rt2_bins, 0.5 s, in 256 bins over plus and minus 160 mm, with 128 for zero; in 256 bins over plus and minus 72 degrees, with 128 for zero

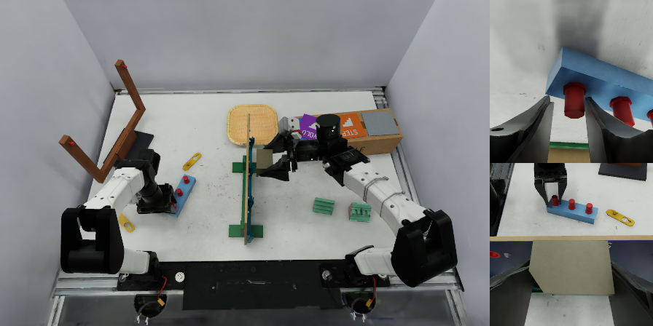R 264 -39 246, 4 98 -18, 100 -5 -4, 64. L 216 262 45, -2 -1 -100, 100 6 -2, 32. Camera -161 5 959, 51 1 -86, -1 -100 -2

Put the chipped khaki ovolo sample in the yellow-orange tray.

0 178 149 160 144 109 120 189 145 108 169 119 107 112 49
